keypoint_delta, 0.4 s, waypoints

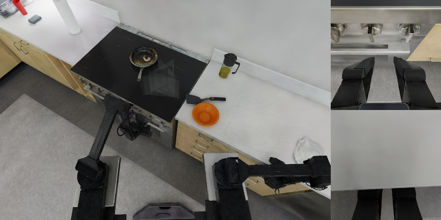R 595 1189 225, 33 79 52, 85 -1 -53, 9. L -137 1121 490, 37 69 62, 86 0 -51, 31. Camera 1269, -1 88 47, 100 2 0

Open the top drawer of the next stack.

R479496459496506490481508499 L500500500504500498496500502
